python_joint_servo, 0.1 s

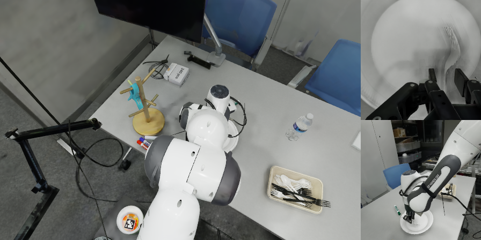R joints 5 45 5 -99 -7 150 6, 678 112 29, 9 1 -100, -14 99 0, 32. Camera 120 -36 1068, 43 26 -87, 51 -86 0
arm.servo_j([0.082, 0.783, 0.085, -1.731, -0.127, 2.611, 0.103])
arm.gripper.move(0.032)

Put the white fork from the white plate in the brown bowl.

arm.servo_j([0.083, 0.812, 0.084, -1.703, -0.129, 2.622, 0.088])
